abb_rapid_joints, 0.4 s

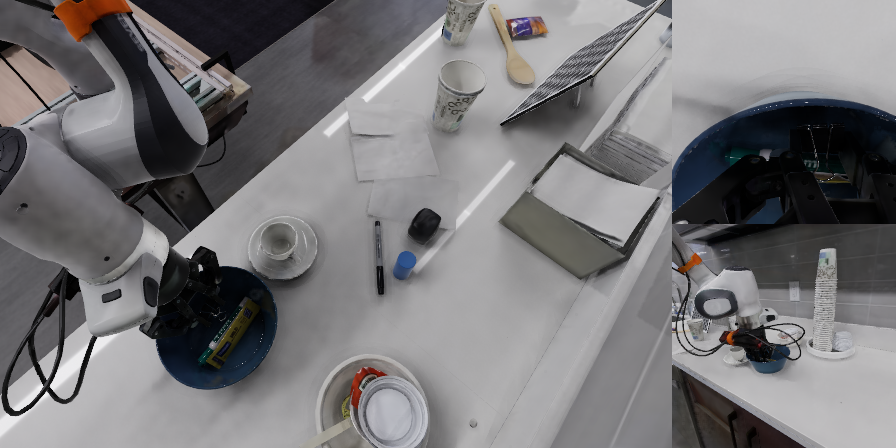R joints -3 11 -14 -135 26 156 -53, 536 -156 40, 24 7 -97, -24 97 2, 33. Camera 773 -127 605, -30 34 -89, 74 67 0
MoveAbsJ [-3.2,11.0,-13.6,-135.1,25.8,155.9,-52.6], vmax, fine, tool0;
g_MoveTo 32.8;

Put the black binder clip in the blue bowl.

MoveAbsJ [-1.9,12.2,-14.8,-135.3,23.7,158.1,-47.3], vmax, fine, tool0;
g_MoveTo 46.1;
